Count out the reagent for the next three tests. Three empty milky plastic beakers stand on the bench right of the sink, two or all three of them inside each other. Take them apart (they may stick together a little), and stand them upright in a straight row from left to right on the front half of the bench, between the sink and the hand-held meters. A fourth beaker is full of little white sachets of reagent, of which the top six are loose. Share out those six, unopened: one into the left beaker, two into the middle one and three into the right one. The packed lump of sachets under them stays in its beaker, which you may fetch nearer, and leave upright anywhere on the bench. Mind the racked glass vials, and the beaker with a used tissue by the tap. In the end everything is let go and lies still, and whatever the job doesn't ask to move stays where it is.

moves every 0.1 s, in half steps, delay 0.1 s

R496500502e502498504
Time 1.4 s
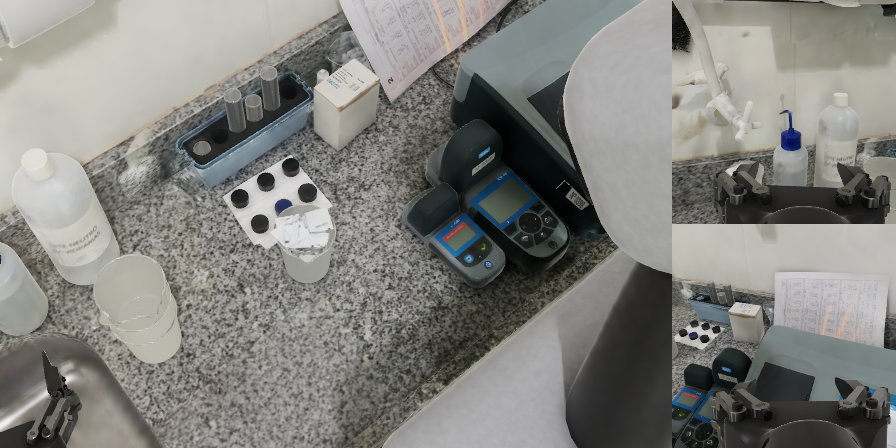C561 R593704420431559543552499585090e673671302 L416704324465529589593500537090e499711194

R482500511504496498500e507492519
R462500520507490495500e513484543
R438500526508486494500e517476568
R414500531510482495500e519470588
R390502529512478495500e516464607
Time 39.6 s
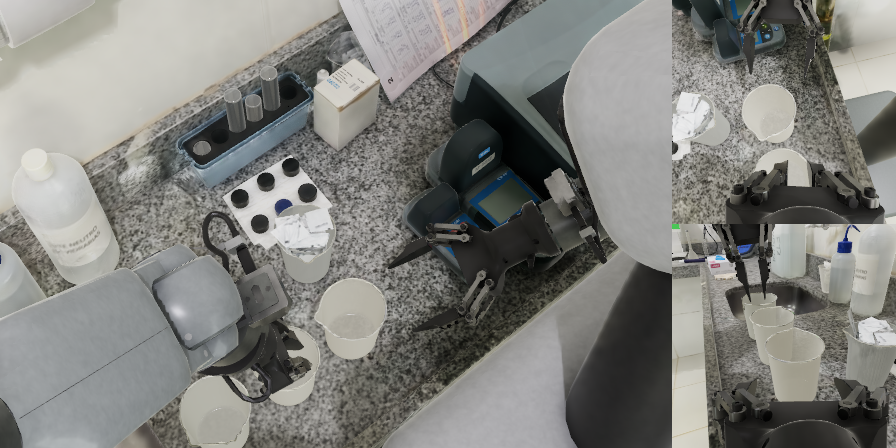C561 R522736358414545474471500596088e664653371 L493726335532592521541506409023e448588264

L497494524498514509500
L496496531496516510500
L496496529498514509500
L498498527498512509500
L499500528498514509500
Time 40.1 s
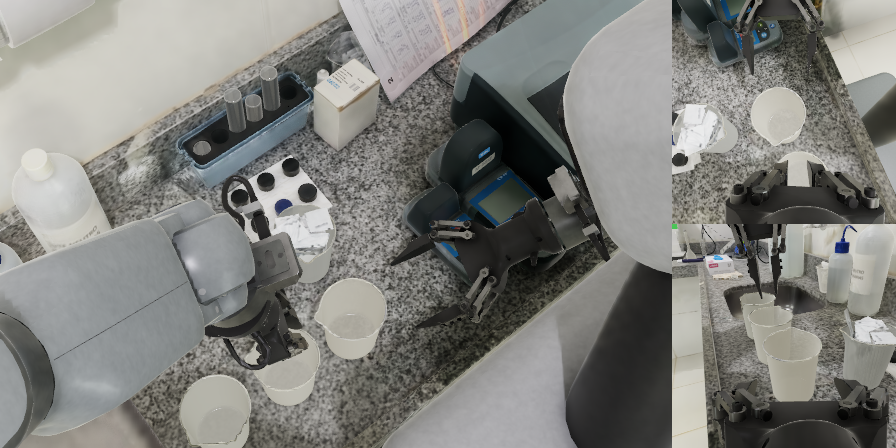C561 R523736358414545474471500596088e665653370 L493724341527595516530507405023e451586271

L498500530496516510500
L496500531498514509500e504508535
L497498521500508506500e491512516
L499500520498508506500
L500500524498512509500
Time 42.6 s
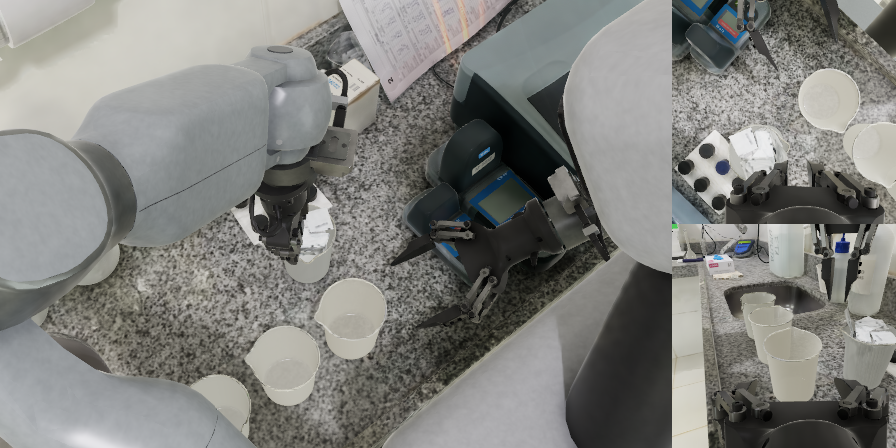C561 R523736358414545474471500596088e665653370 L490725367502600500484500401023e452599301

L505500510500504500500
L503498508
L501500511500504503500
L499500510499506504500e491522511
L501500508497506503500e485526511
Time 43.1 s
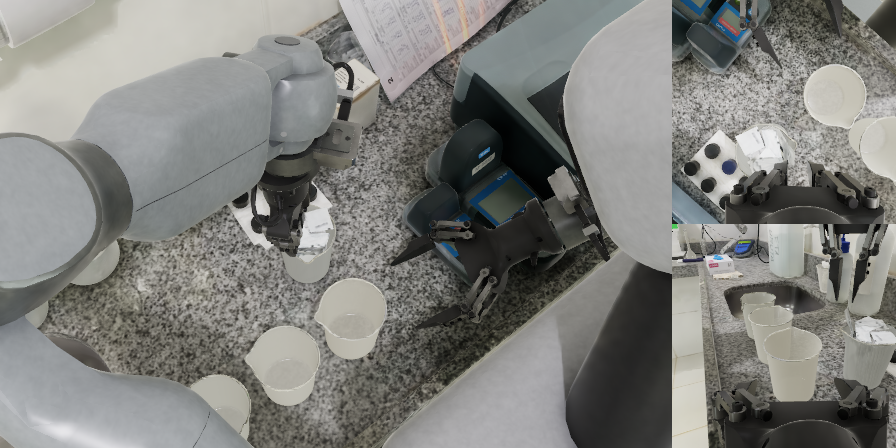C561 R523736358414545474471500596088e665653370 L490725370500600499480499402023e450603302

L505500510499504502500
L502498510
L503498508500504503500e493518508
L500500506e490518505
L504500501
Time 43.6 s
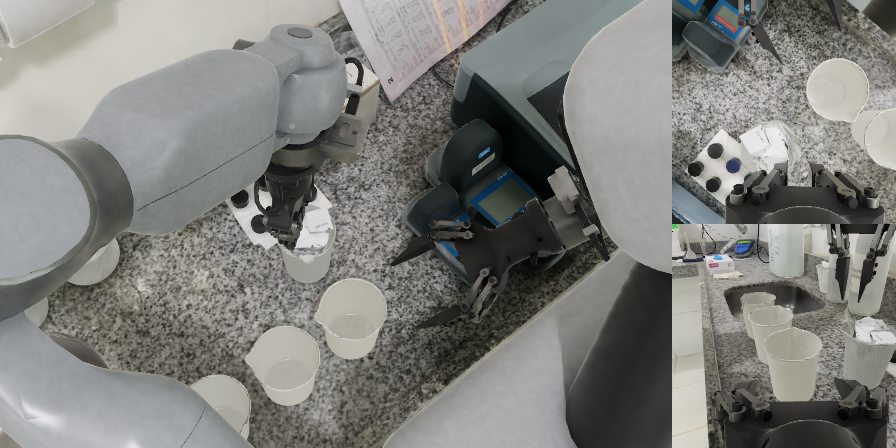C561 R523736358414545474471500596088e665653370 L490725372497600498477498403023e448607305

hold
hold
L504510498500498500500
L505520497500494500500
L507524492
L506518490e488524505
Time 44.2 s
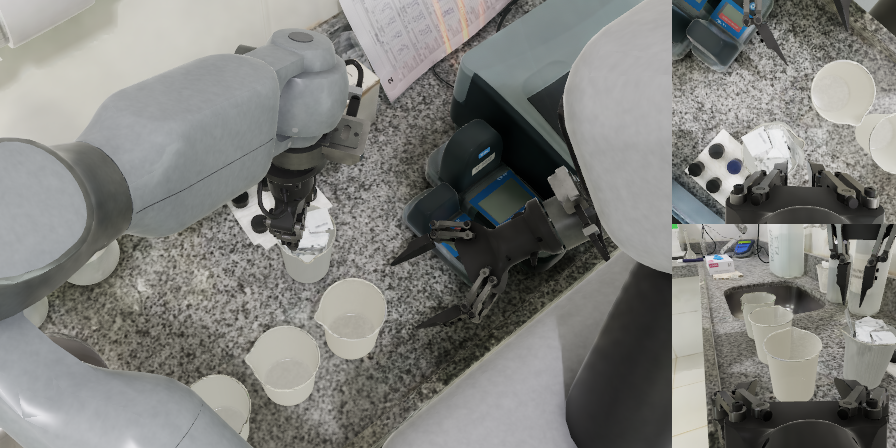C561 R523736358414545474471500596088e665653370 L490727372497600499479499402023e447609305

L504514493e486526504
L505514497
L503516497
L501516498
L501514496
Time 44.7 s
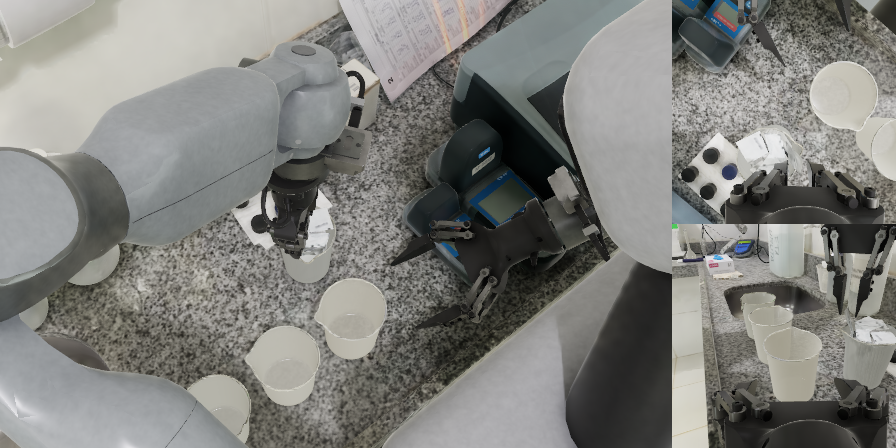C561 R523736358414545474471500596088e665653370 L491730371498600499479498402023e445613306

L501510496
L501506498e493512502
L501504498e494510500
hold
hold
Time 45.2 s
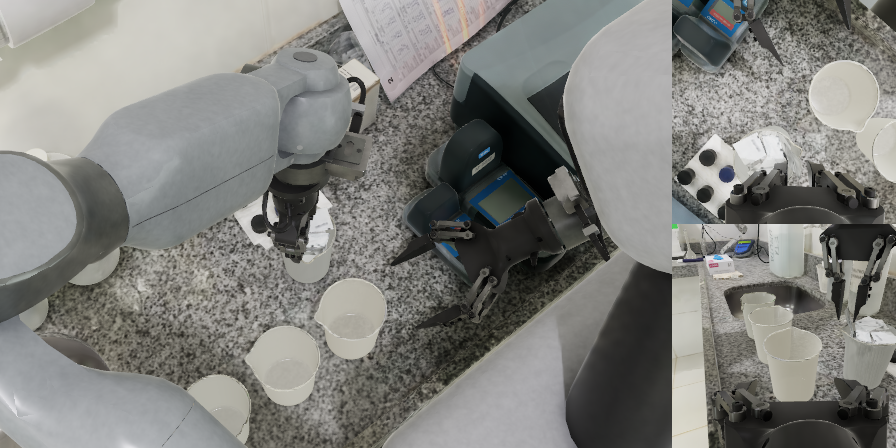C561 R523736358414545474471500596088e665653370 L491732371497600498479498402023e445615307

hold
L500500500500498500494
L500500500500498500494
L501498498500500500488
L501500498500500500489
L500500500500500500491
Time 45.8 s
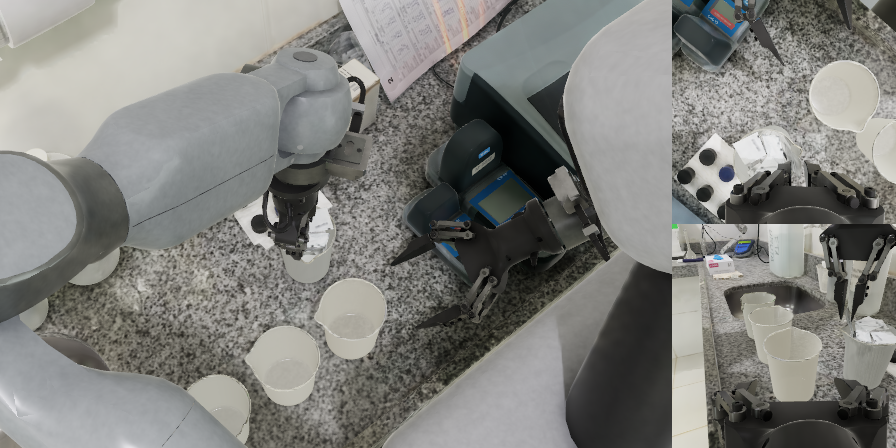C561 R523736358414545474471500596088e665653370 L491732371497600498480498402014e445615307

L500500500500500500494
L501500498498500499495
hold
hold
hold
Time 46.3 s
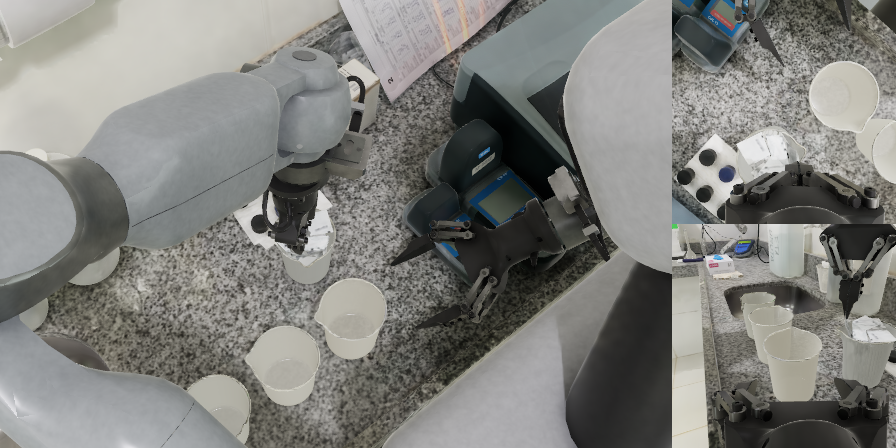C561 R523736358414545474471500596088e665653370 L491732371498600498480498402002e445615307

hold
L500462500500500500504
L500424500
L499440507
L499482504
hold
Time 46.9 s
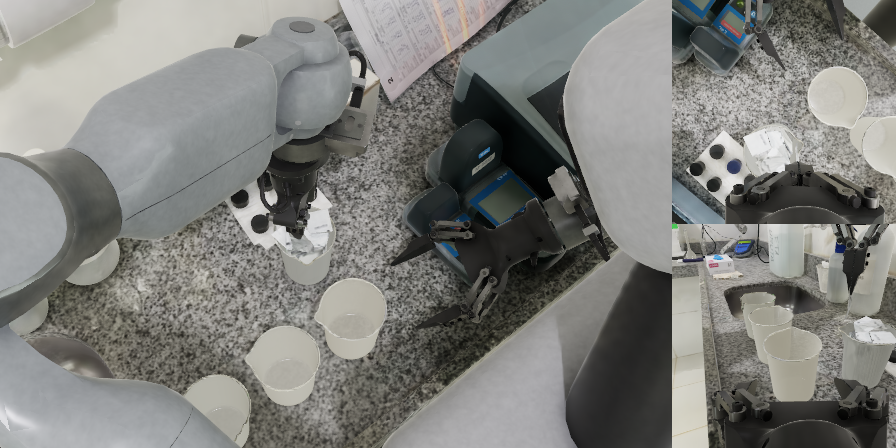C561 R523736358414545474471500596088e665653370 L491722371498600498480498402002e445610303

hold
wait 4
L487498473500496500500
L474498445500492500500
L469498436500490500500
L473498434500490500500
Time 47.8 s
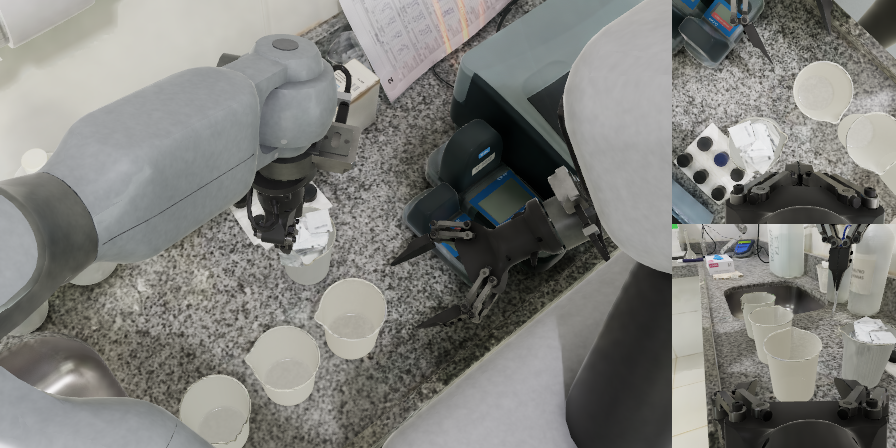C561 R523736358414545474471500596088e665653370 L487722364498600498484498401002e442610297

L473498434500490500500
L473498434500492500500
L471498435499492502500e491474437
L470498434499490502500e497470436
L469496436500490500500
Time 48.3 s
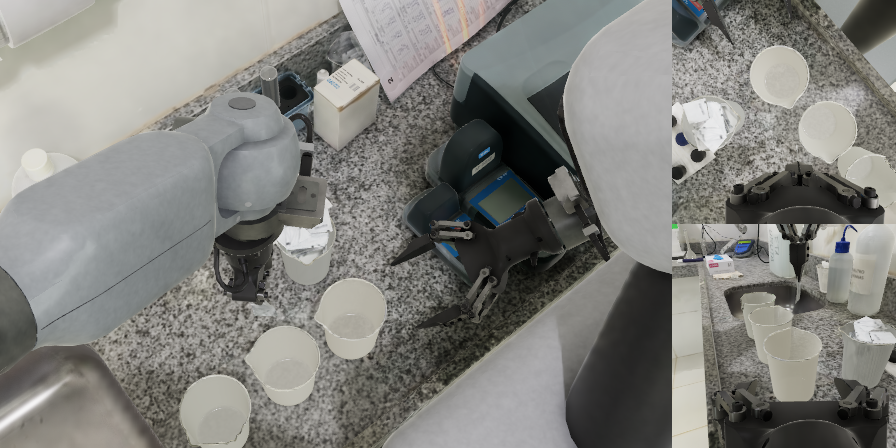C561 R523736358414545474471500596088e665653370 L479722348498600498493498400002e436607281

L470498434500490500500
L470498434502492501500
L470498437502492501500e502484428
L470508437499490502500e504486435
L470518437499488502500
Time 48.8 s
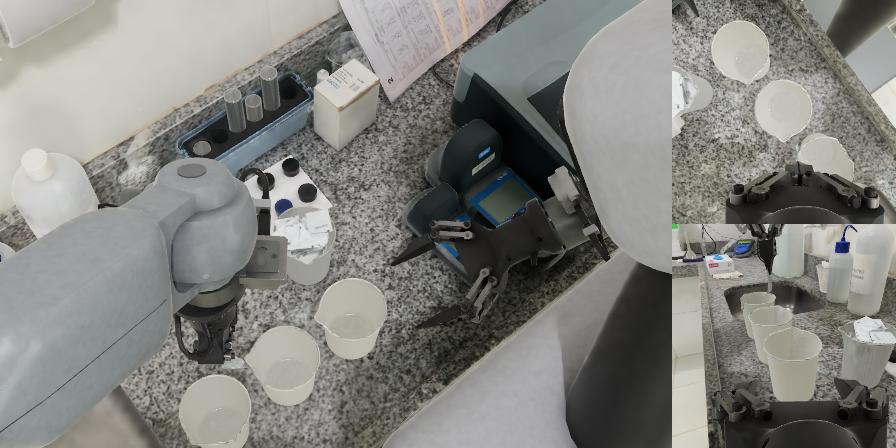C561 R523736358414545474471500596088e665653370 L471722332499600498502498400002e434605263

L475520444500488500500
L488540468500490500500
L495560490500492500500e498504533
L501566493497494500500e499500550
L498542493
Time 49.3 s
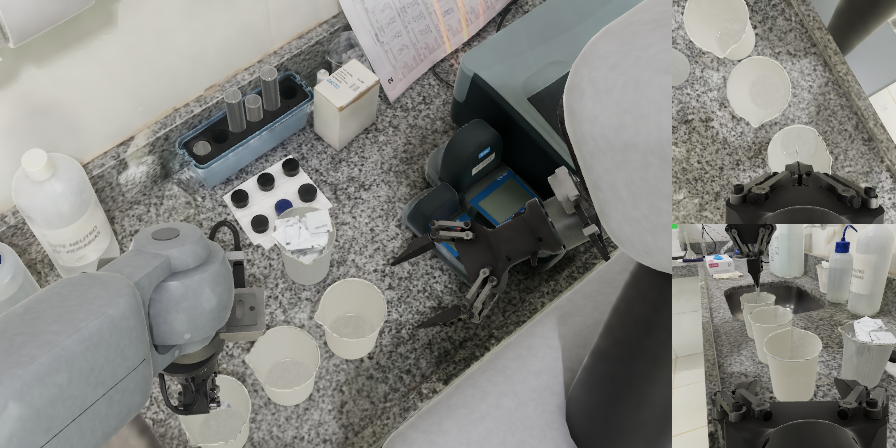C561 R523736358414545474471500596088e665653370 L467731323499600499511499401002e432607257

L498534496497496500500
L497534500500494500500
L498534499e508490533
L497526500500496500500e515480537
L494520500
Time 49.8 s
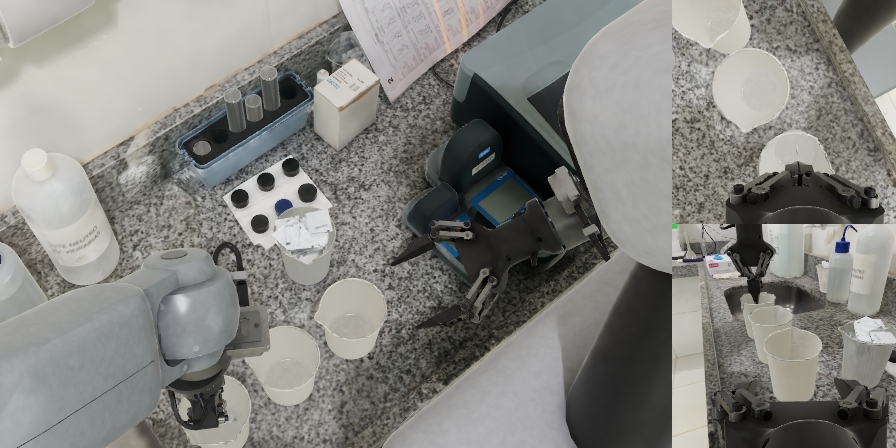C561 R523736358414545474471500596088e665653370 L468741322500600498515498401002e432608265

L496516502
L497516500499498502500
L496514502e516482530
L499514502499498502500e521476534
L494512500
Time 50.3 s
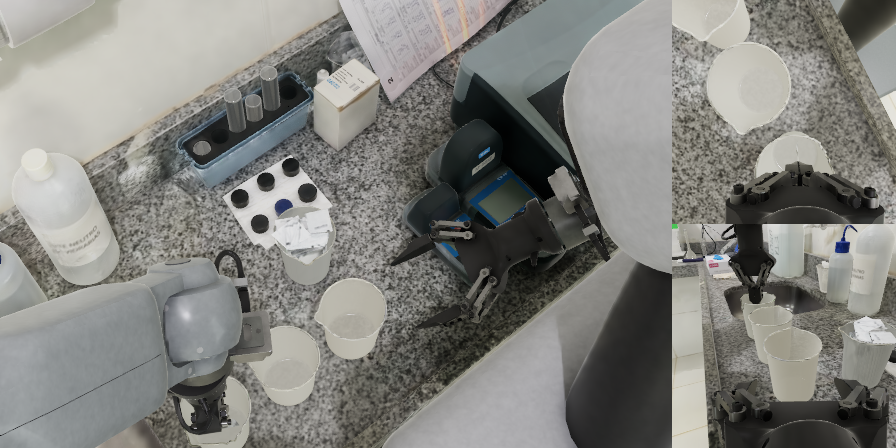C561 R523736358414545474471500596088e665653370 L468745322499600497516497401002e433606270

L496508502
L497504500e506492505
L496500502e507490504
L496498502
L497498503
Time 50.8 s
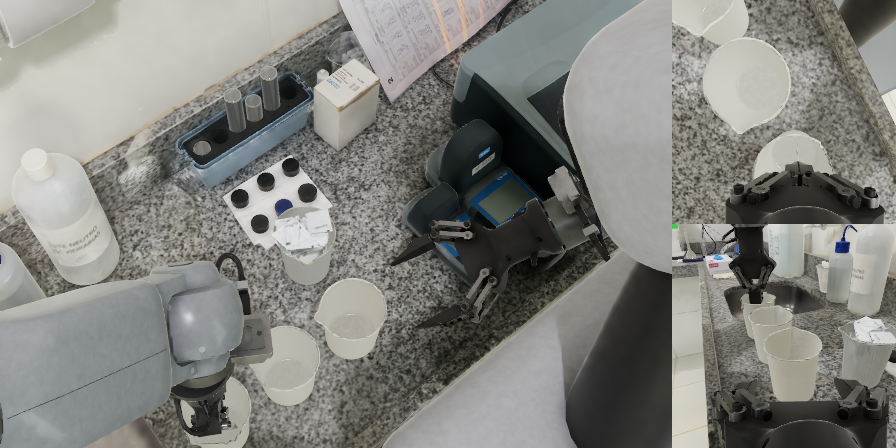C561 R523736358414545474471500596088e665653370 L467746322499600497517497401002e435605273

hold
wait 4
L499500502503498500515
L499500502503498500515
L501500496498500499511
L501500496
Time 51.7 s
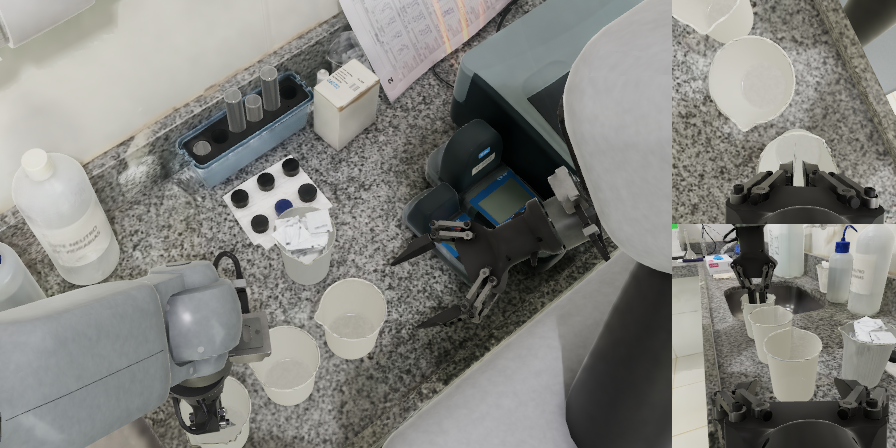C561 R523736358414545474471500596088e665653370 L467746323499600498517498402014e435605273

hold
hold
hold
L500458500502492501500
L500414500502486501500
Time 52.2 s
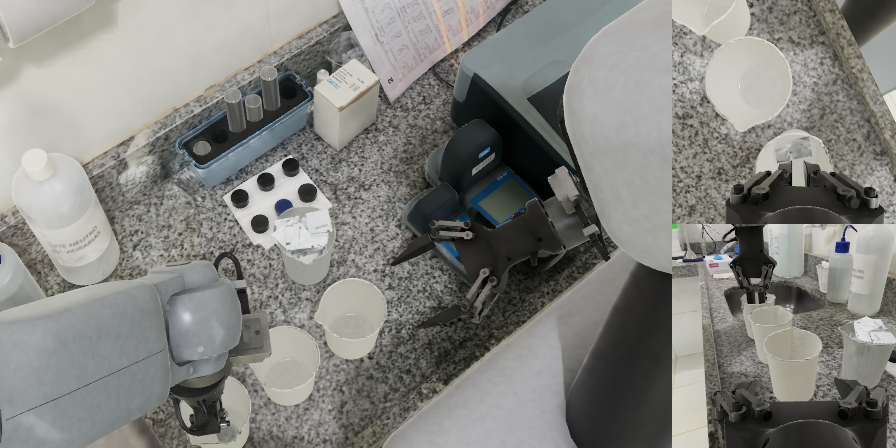C561 R523736358414545474471500596088e665653370 L467745322499600497519497402015e436603272

L509402521503484500500e545434457
L512410537503482500500e554434484
L511448557503488503500
L516484570505490504500
L523502568503492503500e534484577
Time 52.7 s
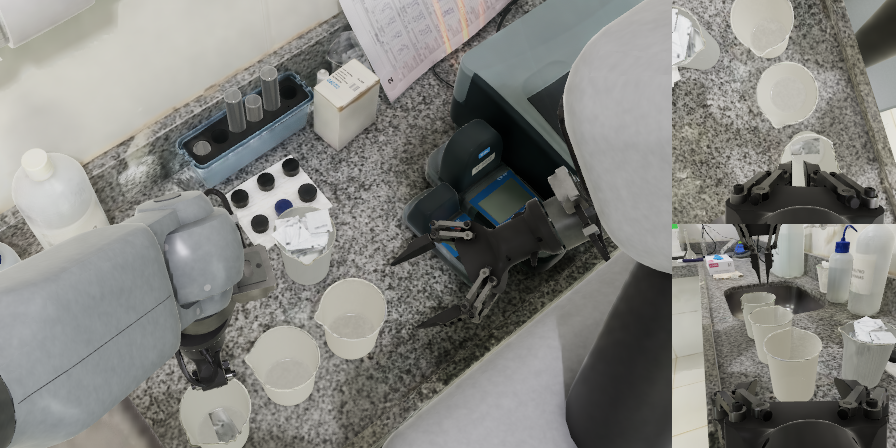C561 R523736358414545474471500596088e665653370 L469726330498600498533499405015e445592268

L525504569502494501500e547478580
L519502570503492503500
L522502569504492501500
L523504568503492500500e541494565
L525504572503492500500e550490567
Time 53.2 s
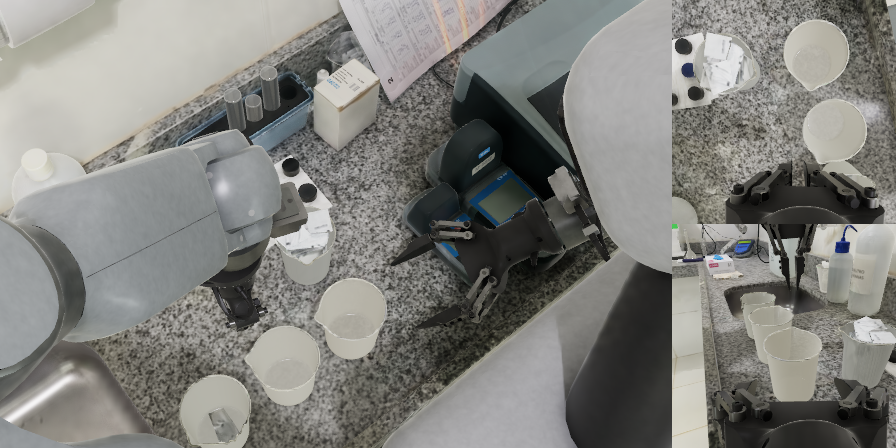C561 R523736358414545474471500596088e665653370 L475727347498600501540502408015e452590285

L517502568503492503500
L522502569502492501500
L525502569502492501500
L524502566503492500500
L516502543e526504531
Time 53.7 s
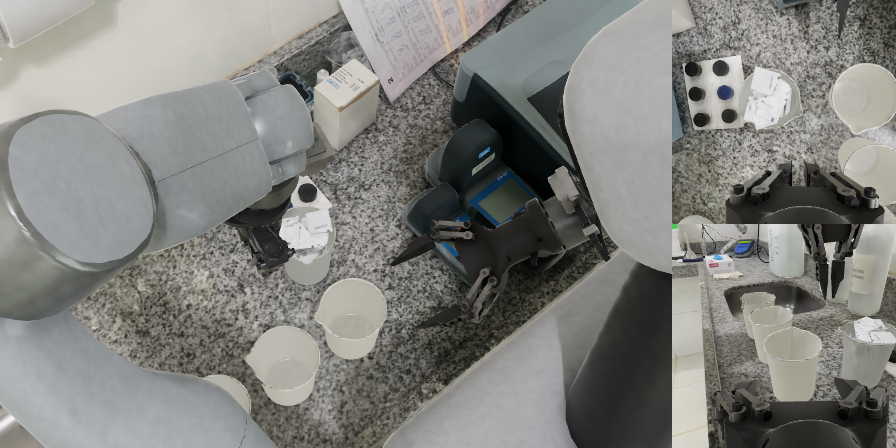C561 R523736358414545474471500596088e665653370 L480728363496600502547504412015e460591300

L512502535502496501500e527500526
L509502532502494501500
L512502532
L512502526
L511502520500498500500
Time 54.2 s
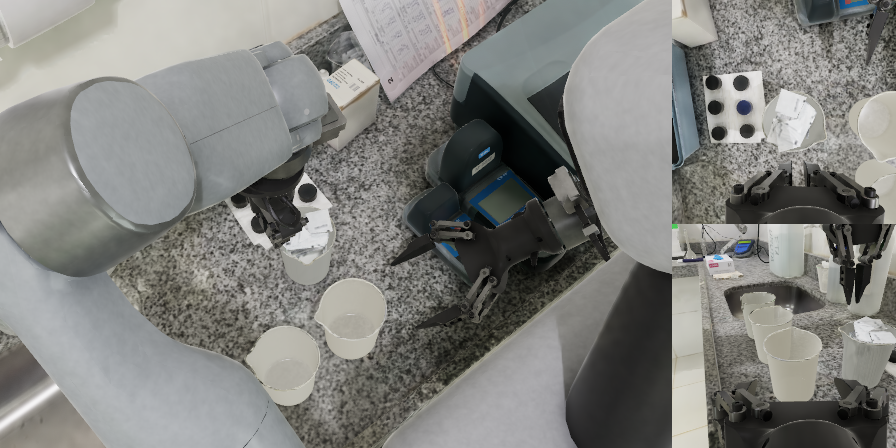C561 R523736358414545474471500596088e665653370 L483728372496600504550505414015e465593306

L510502516
L509502514500498500500
L509502514
L511502515
L509502514500498500500
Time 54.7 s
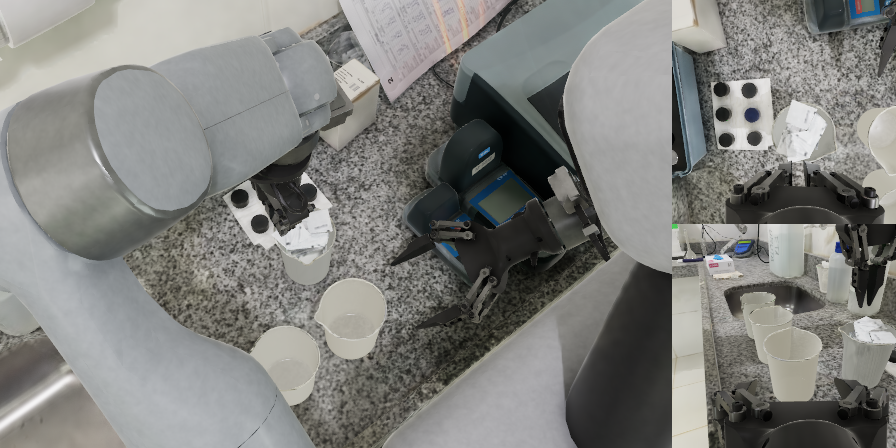C561 R523736358414545474471500596088e665653370 L484728376495600504552506415015e466594309

L508502507
L504502501
L504502498
L504502498
L504500498
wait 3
L506508500500498500524
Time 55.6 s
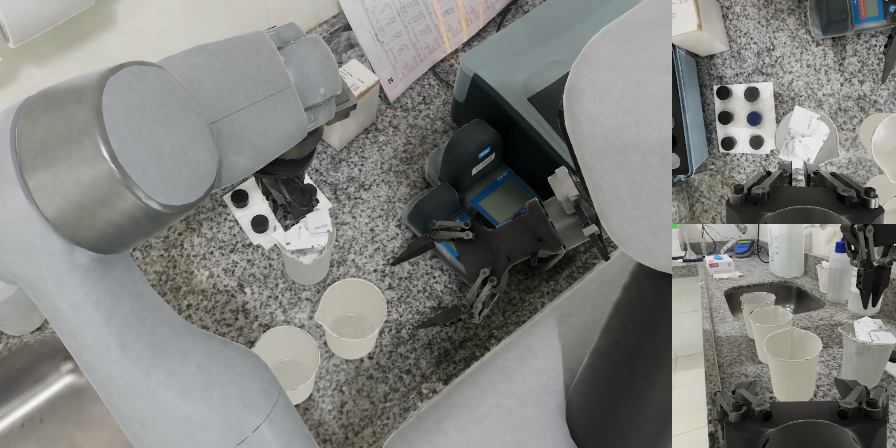C561 R523736358414545474471500596088e665653370 L485728378495600504552506415015e467595310

L508516499500498500524
L510518498498498499516
L507512498
L502512501
L500512503
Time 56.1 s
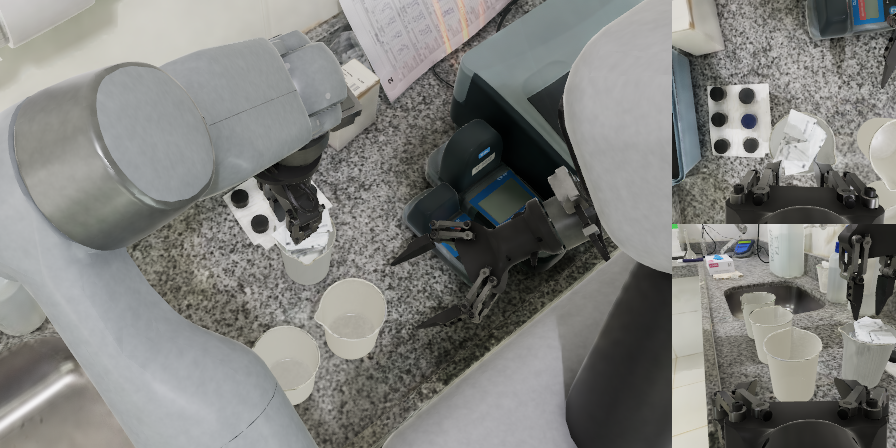C561 R523736358414545474471500596088e665653370 L487731377495600503554505416038e466597312

L502514501
L499510502
L499506502
hold
hold
